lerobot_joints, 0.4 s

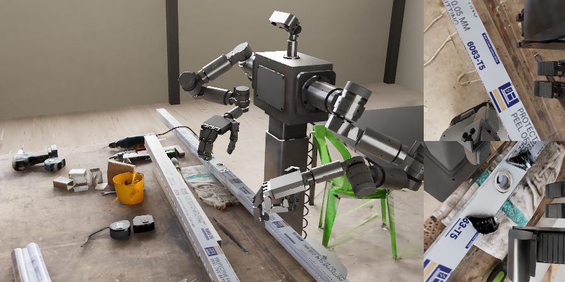R joints -34 76 -31 -131 -44 90 87, 260 -129 109, 0 18 -98, -99 -14 -3, 97, tips -59 -41 149, -90 -151 147, -66 -172 144, -6 -90 63. L joints -27 -58 -166 139 -116 -49 -133, 256 438 100, -29 -6 -96, 95 6 -29, 71, tips -58 72 136, -71 150 129, -51 179 130, -11 105 32. Camera 943 1678 861, -32 -88 -34, -94 34 0
{"right_j1.pos": -34.0, "right_j2.pos": 76.5, "right_j3.pos": -30.9, "right_j4.pos": -131.4, "right_j5.pos": -44.3, "right_j6.pos": 90.0, "right_j7.pos": 87.0, "right_grip.pos": 78, "right_thumb_x.pos": -58.9, "right_thumb_y.pos": -40.7, "right_thumb_z.pos": 149.1, "right_index_x.pos": -90.1, "right_index_y.pos": -151.0, "right_index_z.pos": 147.0, "right_middle_x.pos": -66.4, "right_middle_y.pos": -171.5, "right_middle_z.pos": 144.3, "right_ring_x.pos": -5.8, "right_ring_y.pos": -89.7, "right_ring_z.pos": 62.6, "left_j1.pos": -26.8, "left_j2.pos": -58.4, "left_j3.pos": -165.6, "left_j4.pos": 138.7, "left_j5.pos": -116.0, "left_j6.pos": -49.3, "left_j7.pos": -132.8, "left_grip.pos": 55, "left_thumb_x.pos": -58.2, "left_thumb_y.pos": 72.5, "left_thumb_z.pos": 135.8, "left_index_x.pos": -71.0, "left_index_y.pos": 149.6, "left_index_z.pos": 128.7, "left_middle_x.pos": -50.9, "left_middle_y.pos": 179.4, "left_middle_z.pos": 130.0, "left_ring_x.pos": -11.1, "left_ring_y.pos": 104.9, "left_ring_z.pos": 32.3}

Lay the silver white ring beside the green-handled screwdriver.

{"right_j1.pos": -36.6, "right_j2.pos": 78.7, "right_j3.pos": -31.8, "right_j4.pos": -126.1, "right_j5.pos": -50.1, "right_j6.pos": 91.2, "right_j7.pos": 86.2, "right_grip.pos": 80, "right_thumb_x.pos": -58.8, "right_thumb_y.pos": -41.6, "right_thumb_z.pos": 148.8, "right_index_x.pos": -89.9, "right_index_y.pos": -150.7, "right_index_z.pos": 147.0, "right_middle_x.pos": -66.2, "right_middle_y.pos": -171.2, "right_middle_z.pos": 144.3, "right_ring_x.pos": -5.7, "right_ring_y.pos": -89.8, "right_ring_z.pos": 62.9, "left_j1.pos": -26.8, "left_j2.pos": -58.4, "left_j3.pos": -165.6, "left_j4.pos": 138.7, "left_j5.pos": -116.0, "left_j6.pos": -49.3, "left_j7.pos": -132.8, "left_grip.pos": 57, "left_thumb_x.pos": -58.2, "left_thumb_y.pos": 73.0, "left_thumb_z.pos": 135.5, "left_index_x.pos": -71.0, "left_index_y.pos": 149.6, "left_index_z.pos": 128.7, "left_middle_x.pos": -50.7, "left_middle_y.pos": 178.9, "left_middle_z.pos": 130.1, "left_ring_x.pos": -10.9, "left_ring_y.pos": 104.9, "left_ring_z.pos": 33.2}
